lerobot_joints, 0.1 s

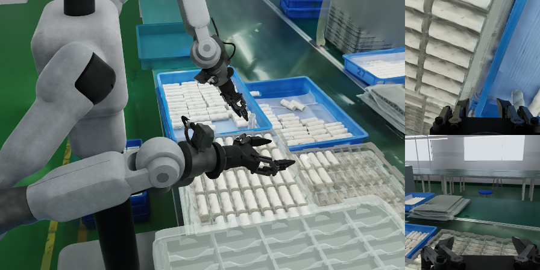R joints 68 -56 -102 137 52 -25 -15, 418 -334 380, 94 25 -23, 26 -97 0, 89. L joints 119 72 -62 -117 0 24 33, 472 102 203, 46 -3 -89, -26 95 -16, 45. Camera 85 -1005 926, 18 80 -57, 98 -21 0
{"right_j1.pos": 67.7, "right_j2.pos": -55.9, "right_j3.pos": -101.6, "right_j4.pos": 137.3, "right_j5.pos": 52.4, "right_j6.pos": -24.8, "right_j7.pos": -15.5, "right_grip.pos": 100, "left_j1.pos": 118.8, "left_j2.pos": 72.2, "left_j3.pos": -62.1, "left_j4.pos": -117.1, "left_j5.pos": 0.5, "left_j6.pos": 23.9, "left_j7.pos": 32.9, "left_grip.pos": 50}

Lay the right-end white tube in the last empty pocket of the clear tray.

{"right_j1.pos": 67.7, "right_j2.pos": -55.9, "right_j3.pos": -101.6, "right_j4.pos": 137.3, "right_j5.pos": 52.4, "right_j6.pos": -24.8, "right_j7.pos": -15.5, "right_grip.pos": 100, "left_j1.pos": 119.0, "left_j2.pos": 72.4, "left_j3.pos": -57.1, "left_j4.pos": -118.3, "left_j5.pos": 6.7, "left_j6.pos": 25.6, "left_j7.pos": 31.1, "left_grip.pos": 52}
